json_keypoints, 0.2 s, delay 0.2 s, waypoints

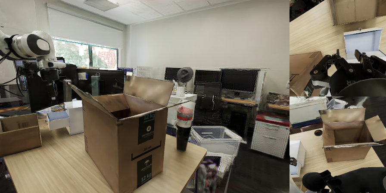R 450 200 208, 3 -15 -99, 47 88 -12, 54. Camera 129 -593 406, 81 56 -21, 57 -82 4
{"arm": {"points": [446.2, 218.0, 326.2, 432.9, 167.8, 211.8, 467.5, 232.7, 203.3]}}

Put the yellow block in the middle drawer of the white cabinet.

{"arm": {"points": [512.2, 118.5, 396.8, 484.2, 66.6, 283.3, 543.7, 131.7, 273.5]}}
